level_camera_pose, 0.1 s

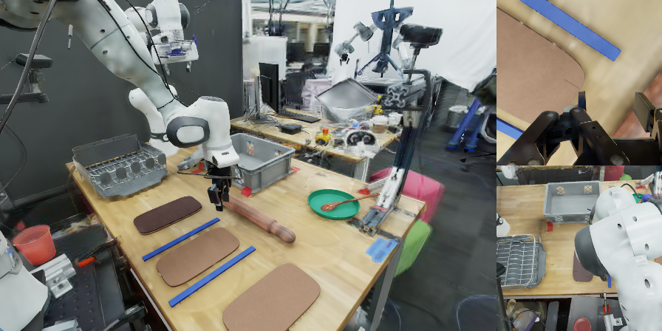R -106 458 677, -1 100 -1, 29 1 96, 53. Camera 546, -2 43 90, 100 5 0
R473615419499600499529501596053

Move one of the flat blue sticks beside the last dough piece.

R461612412500600499502501600049
